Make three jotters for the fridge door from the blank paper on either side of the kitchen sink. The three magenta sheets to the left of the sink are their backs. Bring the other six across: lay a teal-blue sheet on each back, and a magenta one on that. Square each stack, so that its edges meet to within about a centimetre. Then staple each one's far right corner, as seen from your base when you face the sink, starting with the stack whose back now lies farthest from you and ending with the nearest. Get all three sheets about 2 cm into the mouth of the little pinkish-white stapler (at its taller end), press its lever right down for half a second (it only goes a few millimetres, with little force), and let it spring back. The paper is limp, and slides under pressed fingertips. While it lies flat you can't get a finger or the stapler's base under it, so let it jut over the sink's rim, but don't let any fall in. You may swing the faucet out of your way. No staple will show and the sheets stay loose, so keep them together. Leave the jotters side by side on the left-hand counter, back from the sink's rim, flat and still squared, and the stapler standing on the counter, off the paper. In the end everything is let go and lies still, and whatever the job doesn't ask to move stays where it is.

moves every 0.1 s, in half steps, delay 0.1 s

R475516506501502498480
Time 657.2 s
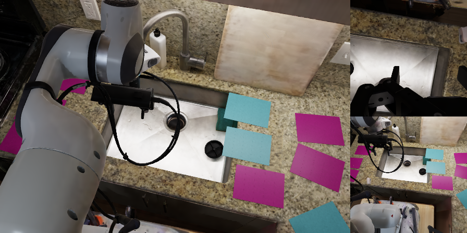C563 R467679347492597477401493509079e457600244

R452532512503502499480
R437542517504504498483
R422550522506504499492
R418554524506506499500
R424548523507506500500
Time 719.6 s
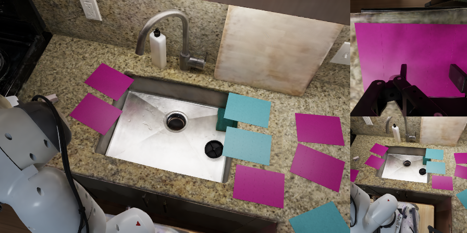C563 R354748359500600500403500526060e428615296

R493546503
R495540504
R496524502
R497524501
R525524494500504500500
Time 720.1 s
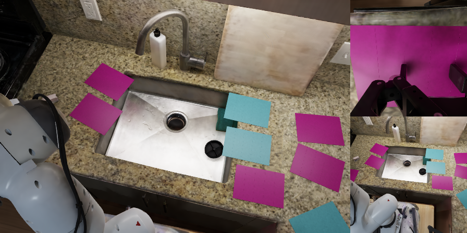C563 R353752360500600500404500527060e426617298

R551524490500508500500
R578522485500510500500
R604522481498512499500
R623520474497512498500
R631520465497512498500
R633516459497510498500
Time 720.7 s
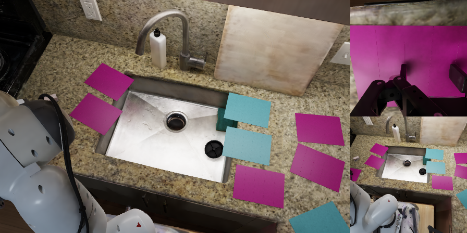C563 R361752361499600502405499531060e430615297

R631516453495510497500
R628510451494510498500
R625510452494510498500
R623512452496508500500
R623512452496508500500
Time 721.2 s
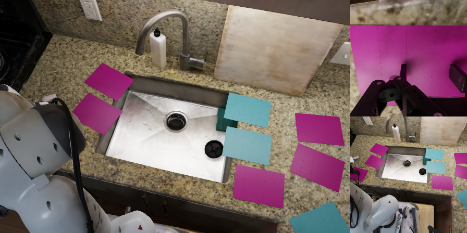C563 R379752359500600502407500537060e437609292

R621508451494508501500
R621508451494510501500
R620508453494510501500
R614508454497510501500
R591510458497506501500
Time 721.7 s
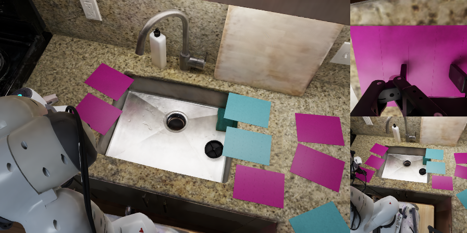C563 R394752356500600501409500541060e442606288

R581510459497506501500
R571510459496506502500
R567510462496506502500
R563512464494504501500
R555512466
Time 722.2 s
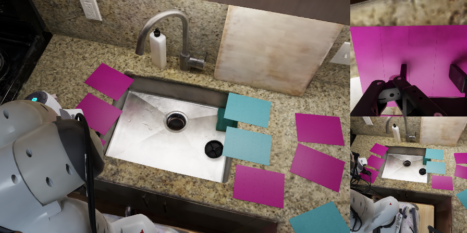C563 R406752354500600502411500545060e446604284

R549510467
R546510468
R544510468
R544510468
R544510471
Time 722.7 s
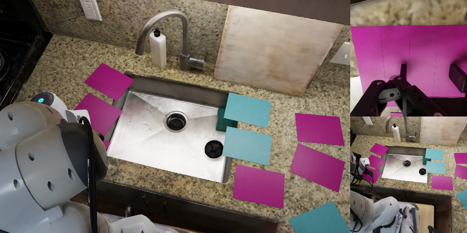C563 R410753353501600501411500545060e448603282

R543510470
R537510471
R533510471
R529508473
R527508472
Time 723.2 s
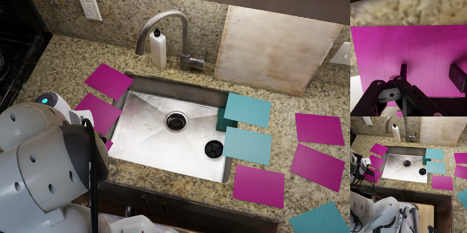C563 R413753352501600501411500545060e448603281

R500500500500500500500
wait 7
R501482498
R503462499
R519446503
R537432502499500497500
R564438503497498493500
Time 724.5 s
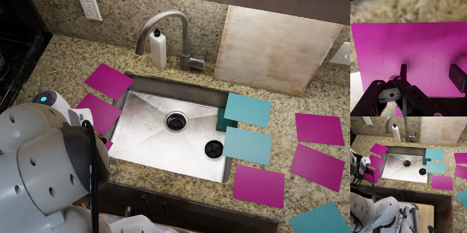C563 R413750353501600501411500545060e449602280

R587450501496496488500
R592464501496496488500
R600472499495496485500
R603476499495494485500
R596478497495494485500
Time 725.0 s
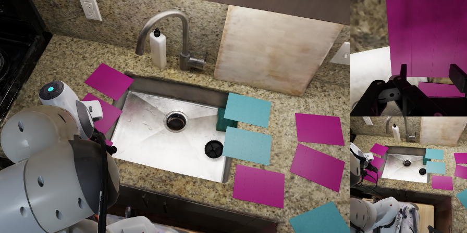C563 R426744356508600500411507544060e453600275

R600476499495494485500
R603476499495494485500
R595476499496494488500
R598478503495494485500
R599480504494494484500
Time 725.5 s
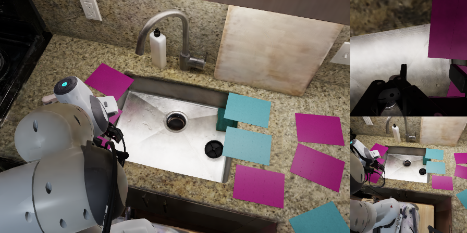C563 R443742357517599498411516542060e456600273

R592482504495494485500
R593484509494494484500
R597488512495494482500
R591490513494494484500
R593498518493494481500
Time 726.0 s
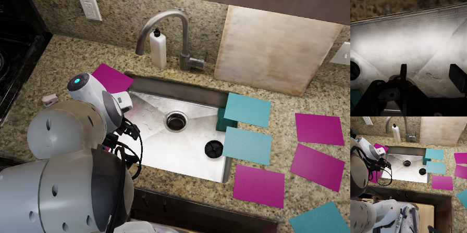C563 R460741359527596496412526539060e458600274

R596504520491494480500
R590506522491494480500
R592508523491494480500
R594510527490494479500
R588508525491496480500
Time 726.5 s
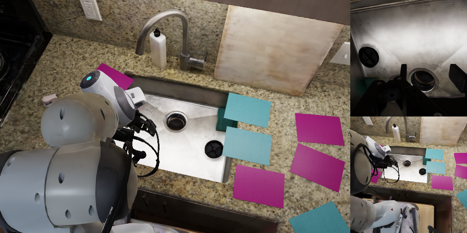C563 R476742362538592494414538534060e459601279

R593510526491496480500
R594510527492496479500
R588510525494498480500
R591510524492498479500
R594510527492498479500
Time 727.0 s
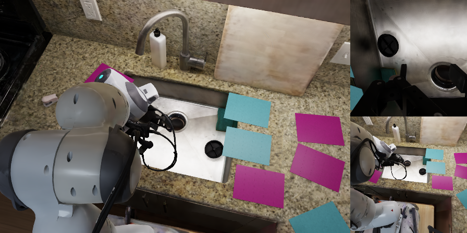C563 R492743367549587492418549529060e460604287

R588510525494498480500
R590510526494498480500
R593512528494498480500
R586510526494498480500
R590510531494498480500
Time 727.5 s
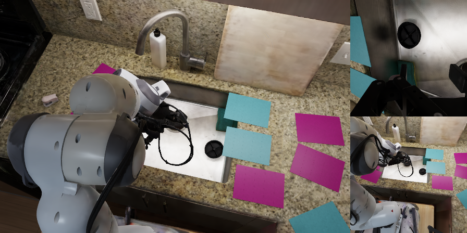C563 R508745371560579491424560525060e461607296

R591512532494498480500
R584510532496498481500
R586512536496498481500
R588512541494498480500
R581512540495498482500
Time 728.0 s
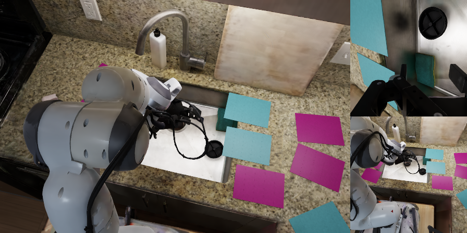C563 R524747377570571491431570521060e462613304

R582512547495498482500
R579514548495498482500
R575512545495498485500
R557510534496500488500
R550510529496500491500
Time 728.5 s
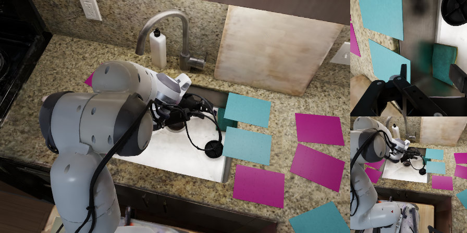C563 R537748384577563491439577518060e463620313

R543508525495500492500
R540506523497500493500
R538506519496500495500
R533504516496498495500
R527504513496498495500
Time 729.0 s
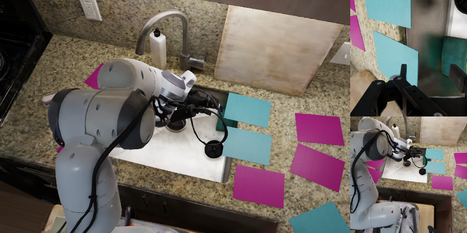C563 R544749389580559491442580517060e464624318

R527504510495498497500
R525504509
R525504509495500497500
R522504507
R517504503
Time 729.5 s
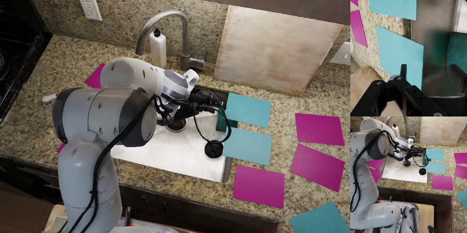C563 R547749391582557491445582516060e464627320

R512504500
R509502496
R508502495
R505502496
R502502497
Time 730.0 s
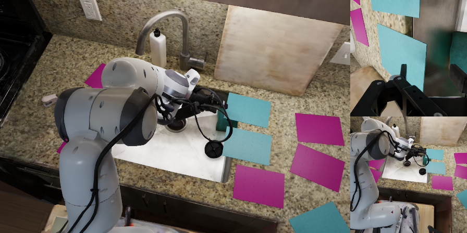C563 R549750392582556491445582515060e465628321

hold
R496502500
R494502501
hold
hold
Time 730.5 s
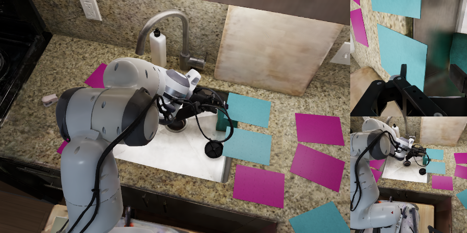C563 R549750392582557490445582514060e465628321

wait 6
R514500497
R528500494
R538500493
R541502495
R539502499
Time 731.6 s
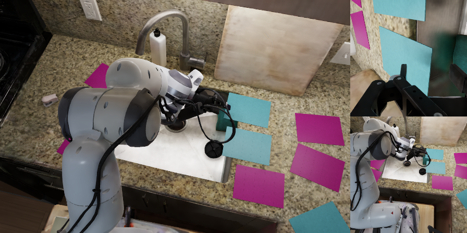C563 R552749390582557489445582515060e467628321

R527504503
R523506505502496501500
R520506506
R522506507
R525506506
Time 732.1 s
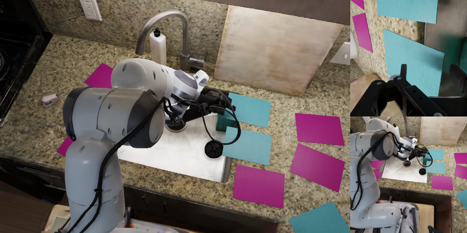C563 R556749389581557488445582516060e469628321

R526506507
R522506507
R515506507
R509504508
R506504509
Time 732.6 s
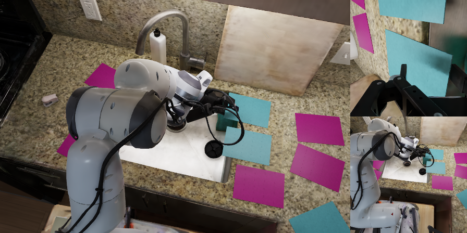C563 R559749389581557488445582516060e470629321

R506504509
R506504509
R506504506
R502502504
hold
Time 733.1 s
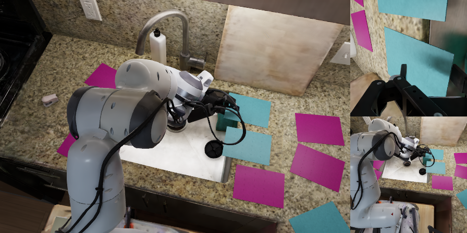C563 R560750389581557489444582515060e470629322

hold
R496498502
hold
hold
hold
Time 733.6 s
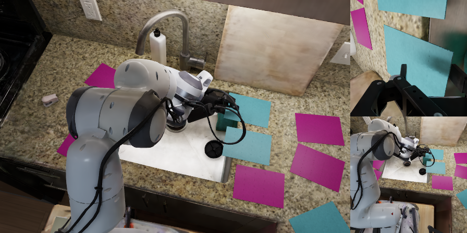C563 R559750390582557490445582515060e469629322

hold
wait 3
R499500497500502500460
R499500497502502501460
R499500497502502501460
R499500497502502501460
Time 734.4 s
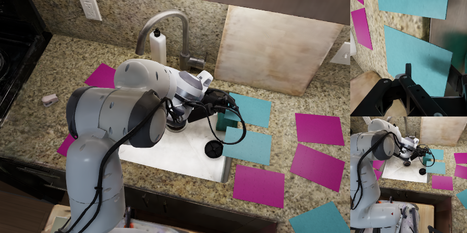C563 R560750390582557490445582515044e469629322

R499500497500502500461
R499500497500502500470
R499500497502502501479
R499500497502502501488
hold
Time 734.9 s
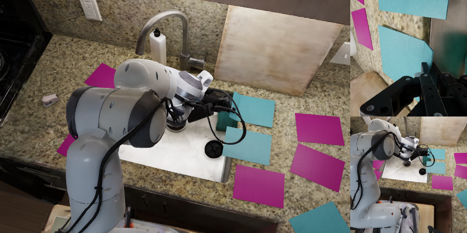C563 R560750390582557490445582515004e469629322

R495508497
R495508497
R494506498
R494506498
R494506498
R494506498
R494506498
R465480506503500514499
R435452516506500525499
R408428522507500533499
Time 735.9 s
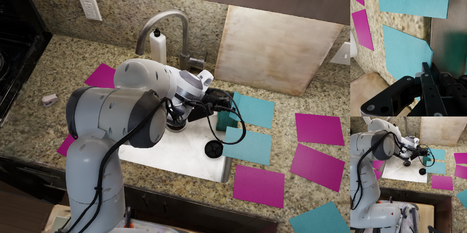C563 R559749391580558490444581517002e469628321

R397404525508498536499
R397388520507496538499
R402386513505496536499
R405394501505498536499
R405404492507498538499
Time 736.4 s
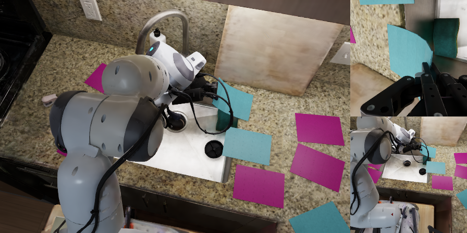C563 R539736399564576495427564524002e468617310

R406420483506500539499
R409434476508500540499
R434452473504500531499
R433460467506500532499
R427466466508500536499
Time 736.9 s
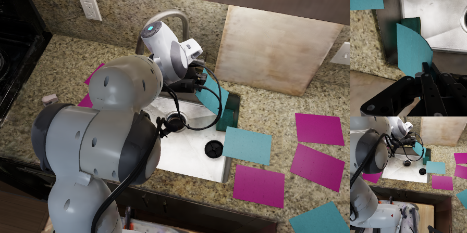C563 R523724399544590501414541530002e467609298

R441472470508500529499
R434468473511498531499
R426466472514500535499
R442472475511498528499
R436468474513498532499
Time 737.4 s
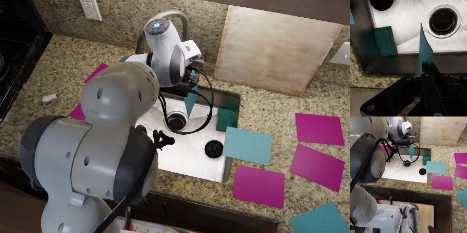C563 R510721397523597506409519536002e467605289

R427466473515500536499
R441472477512498529499
R435470475514498530499
R426468475516500534499
R440472476513498527499
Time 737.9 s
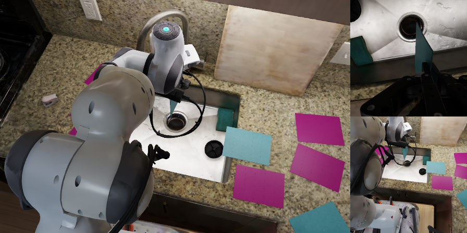C563 R497717395502599514408496540002e465602282

R433470474514498530499
R423466475516500534499
R437472479513498527499
R427470480514498530499
R416470483516498534499
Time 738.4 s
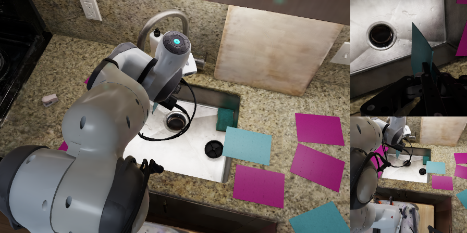C563 R486713392482595524413473542002e464600275

R429474486513496527499
R424476490514496530499
R415478496516498534499
R404480510520500539499
R399484517522498540499
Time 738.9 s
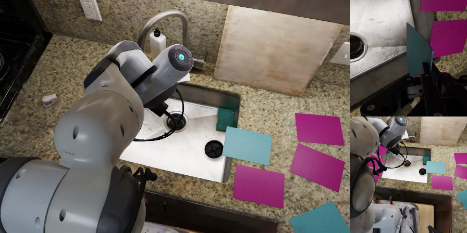C563 R472711393464587534423452542002e463600271

R425486514517496530499
R428492523516496527499
R426498534516498527499
R433500535514496526499
R431508546516496524499
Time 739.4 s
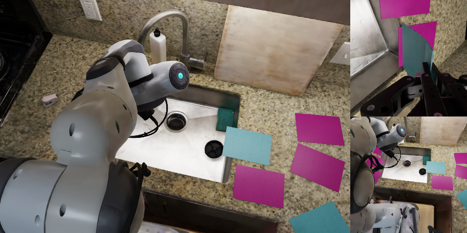C563 R458710397449574544436433538002e462600273

R430510558517496525499
R433508564517496525499
R430510574517496525499
R427510577518496523499
R430510577518496521499
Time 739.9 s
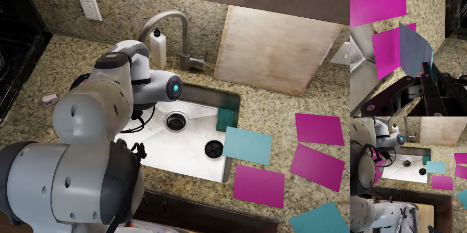C563 R446713404439561551449421533002e462602281

R445506560515496514499
R453504555513496513499
R456498550513496513499
R458496547513496513499
R462496542512496510499
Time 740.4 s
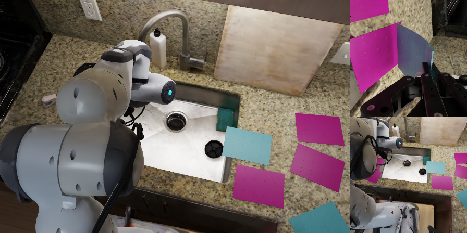C563 R438716412434551556458414530002e461605290

R467496538512494507499
R469496535510494506499
R470494533510494506499
R471494531510496506499
R471494531510496506499
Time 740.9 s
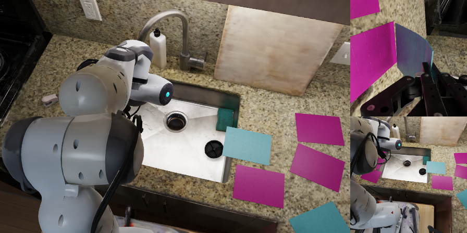C563 R435717416432546557463411527002e460607294

R473492528510494504499
R476492523508494503499
R481490519509494501499
R482488517507494500499
R485488516507494500499
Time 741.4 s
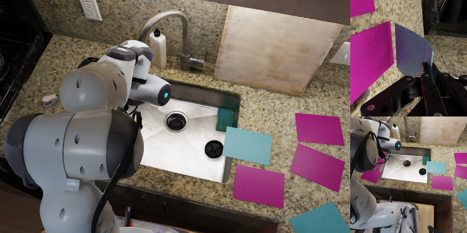C563 R433718418432544559465410526002e460608296

R486488515506494502499
R487490513504496500499
R493496507
R498500503
hold
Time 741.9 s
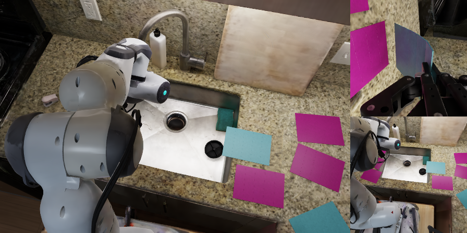C563 R431716420430542558465409523002e460608297

hold
hold
hold
hold
hold
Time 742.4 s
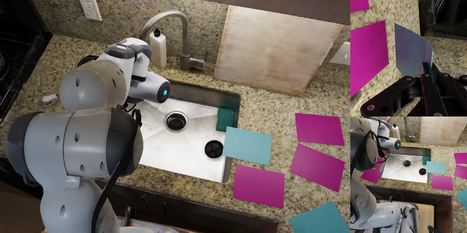C563 R431716420430542558464409523002e460608297

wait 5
R500512496500498500499
R500526493
R500538493
R500548496
R510544492
R519538488
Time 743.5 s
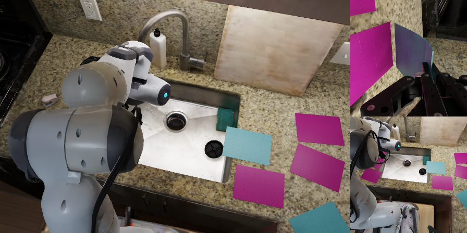C563 R431720419430542558464409523002e460609299

R522530488
R525526487
R523526486
R521528485
R521532485
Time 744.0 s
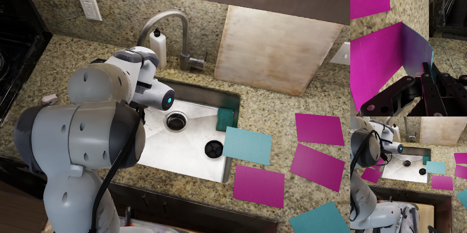C563 R434726417430543557464410523002e460611302

R521534485
R519534486
R517532487
R517534487
R517536487
